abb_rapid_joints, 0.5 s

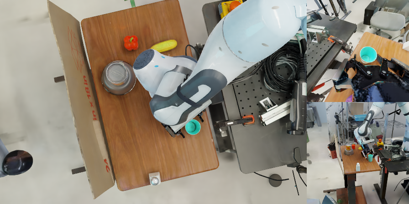R joints -13 38 13 -119 35 126 31, 465 135 28, -34 60 -73, 87 50 0, 75. Camera 590 105 1156, -1 -7 -100, -98 18 0
MoveAbsJ [-12.7,37.9,13.5,-118.7,34.8,126.0,31.4], vmax, fine, tool0;
g_MoveTo 75.3;

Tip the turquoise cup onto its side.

MoveAbsJ [-12.7,37.3,13.4,-119.0,34.8,125.8,31.5], vmax, fine, tool0;
g_MoveTo 75.9;
